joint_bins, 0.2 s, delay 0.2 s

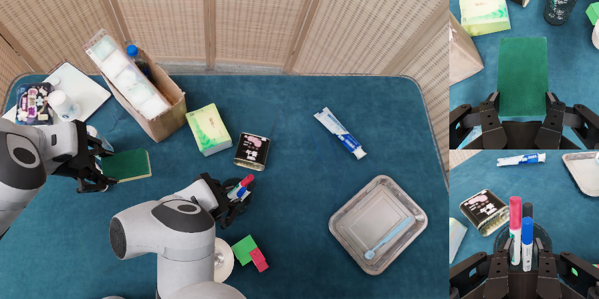R joints -53 -19 109 -148 -33 132 93, 321 -33 120, 39 -60 -70, -84 -55 0, 28. L joints -3 -19 18 -162 -35 138 71, 363 260 177, 12 -45 -88, -96 -27 0, 54. Camera 161 -7 865, 36 -1 -93, 4 -100 2

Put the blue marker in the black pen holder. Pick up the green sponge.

129 129 127 128 128 127 129 82 128 128 128 128 128 128 128 42
